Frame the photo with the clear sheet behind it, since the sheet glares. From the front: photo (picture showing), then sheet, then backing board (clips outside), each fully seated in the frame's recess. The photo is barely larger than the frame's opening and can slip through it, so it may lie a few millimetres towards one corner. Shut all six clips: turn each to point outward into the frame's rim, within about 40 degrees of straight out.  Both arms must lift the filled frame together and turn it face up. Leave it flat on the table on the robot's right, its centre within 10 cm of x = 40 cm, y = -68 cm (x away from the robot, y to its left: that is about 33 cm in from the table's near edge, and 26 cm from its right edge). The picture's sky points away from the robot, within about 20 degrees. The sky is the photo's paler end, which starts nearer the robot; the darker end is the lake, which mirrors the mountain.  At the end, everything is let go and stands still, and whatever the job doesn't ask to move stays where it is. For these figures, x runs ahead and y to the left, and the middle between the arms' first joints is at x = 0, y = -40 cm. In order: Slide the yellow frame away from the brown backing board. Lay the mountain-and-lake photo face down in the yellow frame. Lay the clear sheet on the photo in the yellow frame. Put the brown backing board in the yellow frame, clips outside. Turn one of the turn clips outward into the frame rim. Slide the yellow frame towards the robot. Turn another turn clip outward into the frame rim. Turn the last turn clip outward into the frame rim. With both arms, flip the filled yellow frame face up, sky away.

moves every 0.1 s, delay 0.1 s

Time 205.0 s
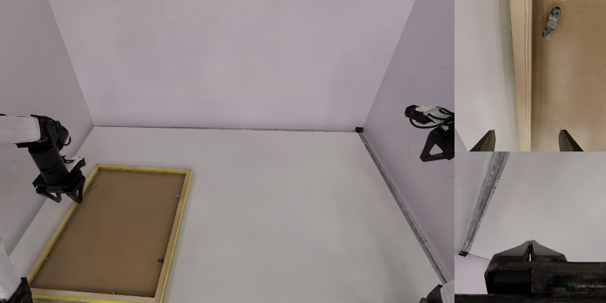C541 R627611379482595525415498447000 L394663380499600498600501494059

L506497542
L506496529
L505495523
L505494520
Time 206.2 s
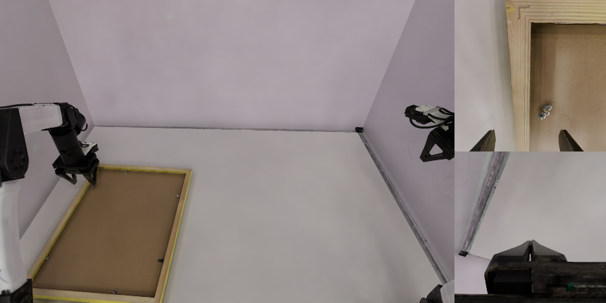C541 R627611379482595525415498447000 L396666401499600498600501495059

L505494509
L504493507
L503492506
L503492507
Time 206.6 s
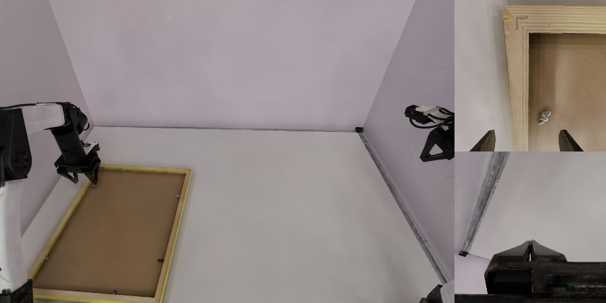C541 R627611379482595525415498447000 L396667402499600498600501495059

L503492507
L503493507
L502496504
L500497501
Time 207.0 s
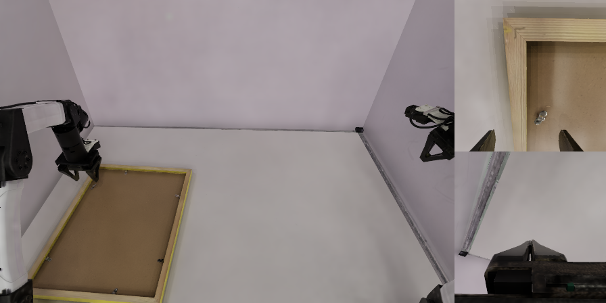C541 R627611379482595525415498447000 L397665404498600499600501495059

L499498500
L498498500
L499498500
L499503501
L500508502
L500514502
L500519501
L500521500
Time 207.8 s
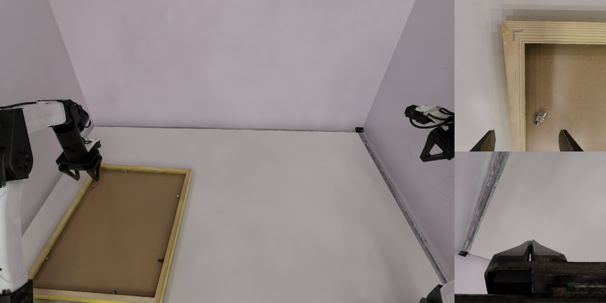C541 R627611379482595525415498447000 L397666404498600500600502495059

L501522498
L501522496
L501519496
L501516495
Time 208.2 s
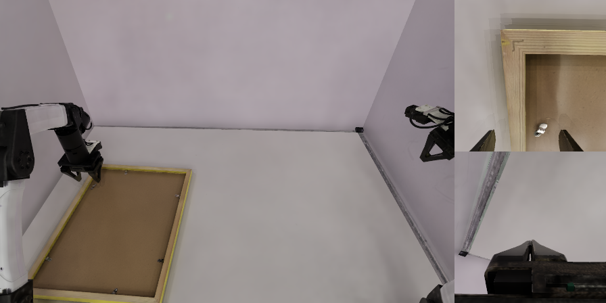C541 R627611379482595525415498447000 L397668406498600501600502495059

L501514494
L501513494
L499512494497501499485
L498512494497501499485
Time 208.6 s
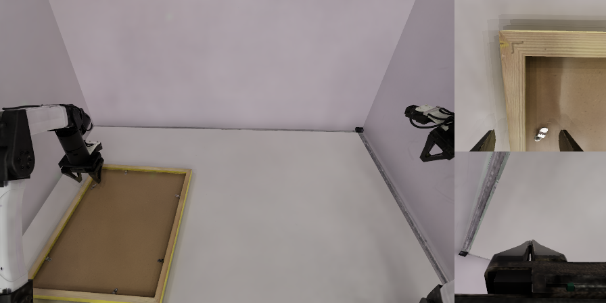C541 R627611379482595525415498447000 L397669406498600501600502495057

L496510495498501500472
L495508496498501500481
L493507497499501500471
L493506496498501499482
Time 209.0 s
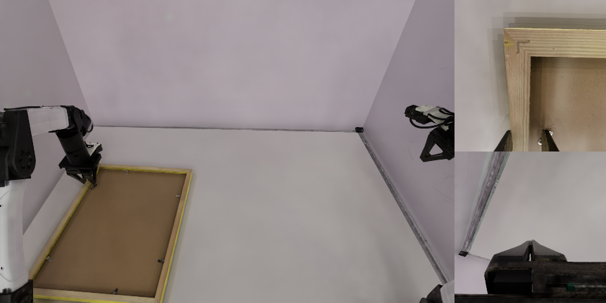C541 R627611379482595525415498447000 L396670405497600501600503495024

L495506496498501498489
L496506495498501498494
L496506495498501498494
L496506495498501498494
L496506495498501498504
L496506495
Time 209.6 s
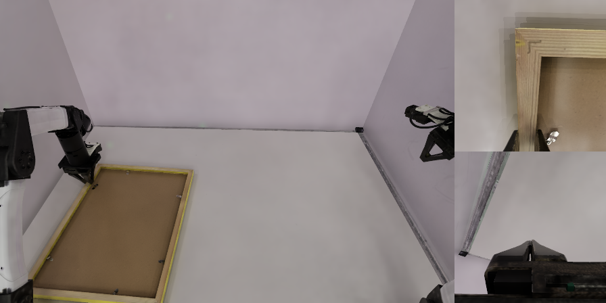C541 R627611379482595525415498447000 L396670406497600501600503495015

L496506495
L496506496
L496506496
L497506496
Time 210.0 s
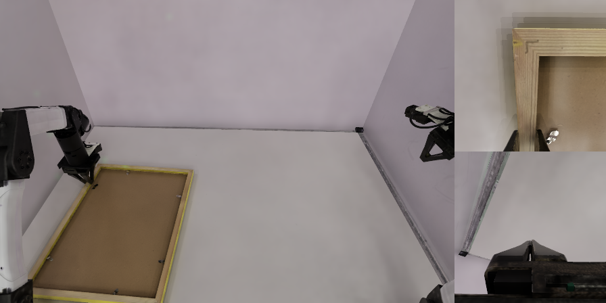C541 R627611379482595525415498447000 L396670406499600501600501493015

L497506496
L497506496
L497502496498499501515
L497498496498499501515
L501495496498500501534
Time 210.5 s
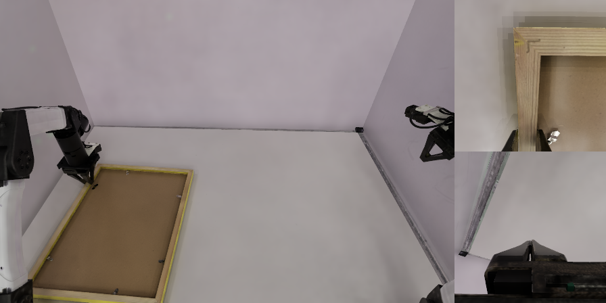C541 R627611379482595525415498447000 L395671405500600500600500494023

L509487500500501501523
L514487502500502502522
L519488503501502501509
L519488502501502500505
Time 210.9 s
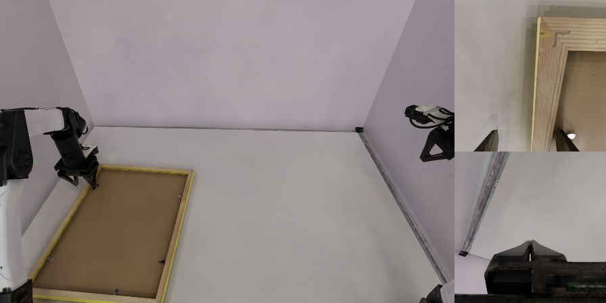C541 R627611379482595525415498447000 L393672404498600499600502495056

L518491503
L518494503
L518497503
L518499503
L518501502
L518500502
L518500501
L518500501
L518500501
L518500501
L518500501
L518500501
L518500501
L518500501
L518500501
L511495501
L504491500
L504483500
L507475501
L510470500501502500491
L513465500501502500491
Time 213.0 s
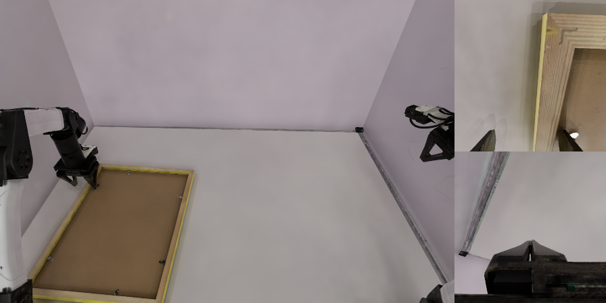C541 R627611379482595525415498447000 L393672403498600497600502496057

L515468504503503500488
L517470508506502500493
L519474510507502500500
L520475510508502500500
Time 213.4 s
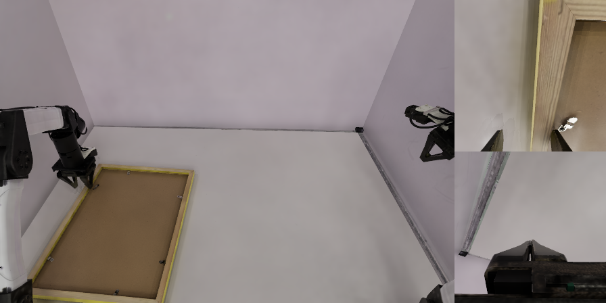C541 R627611379482595525415498447000 L393671400499600493600501496044

L519475510508502500500
L517475510508502500500
L514473511508501500500
L512472511508501501500
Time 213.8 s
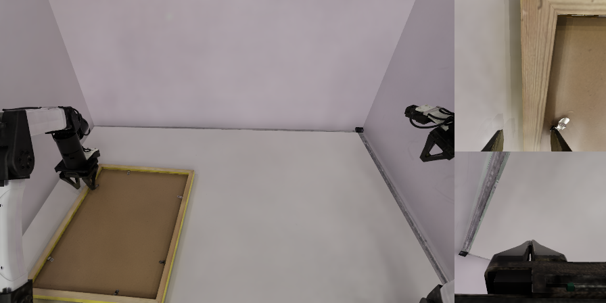C541 R627611379482595525415498447000 L395671400499600492600501494044

L512473511508501501500
L512472512508501501500
L511474511508501501500
L507478510507500500500
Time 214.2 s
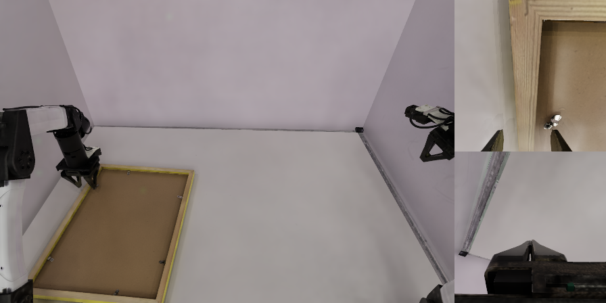C541 R627611379482595525415498447000 L397669401499600494600501494044

L502486507505500500500
L499495504
L499501502
L499502502
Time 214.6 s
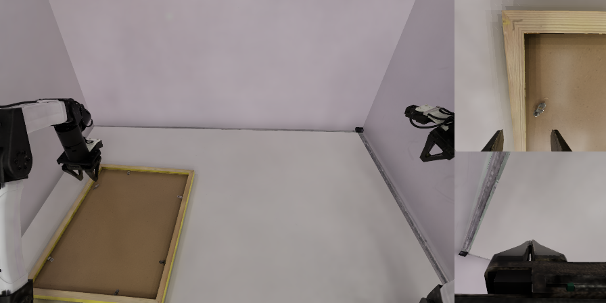C541 R627611379482595525415498447000 L399664402498600499600502493044

L499503502
L499503501
L499504500
L499505499
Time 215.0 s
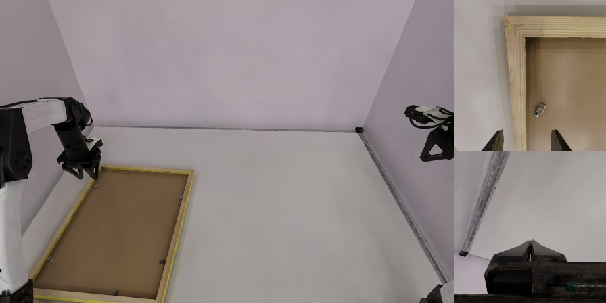C541 R627611379482595525415498447000 L399663403498600500600502493044

L499505499
L499505499
L499505499
L500506501499500500514
L501508504499500500514
L500512504499500500510
L500515503
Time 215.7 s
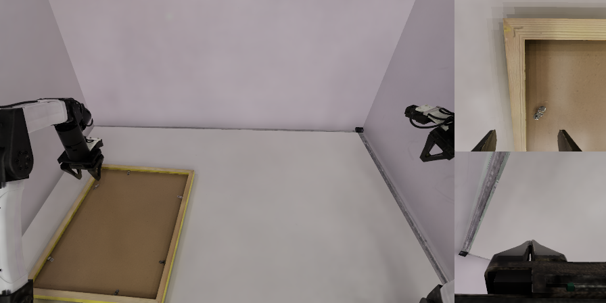C541 R627611379482595525415498447000 L399664404498600500600502493057

L501512501
L501512500
L501513499
L501516497
